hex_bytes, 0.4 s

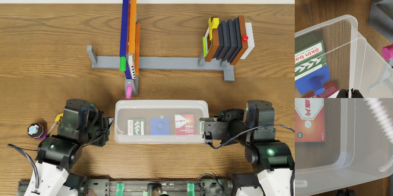R 212 746 194, -38 75 54, 0 -58 81, 0. L -112 759 191, 42 77 48, 0 -53 85, 0. Camera 890, 1 94 33, 100 -1 0

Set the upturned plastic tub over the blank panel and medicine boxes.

77C76A8D97C87FD80DFFF8827588EC8047F381EFFF
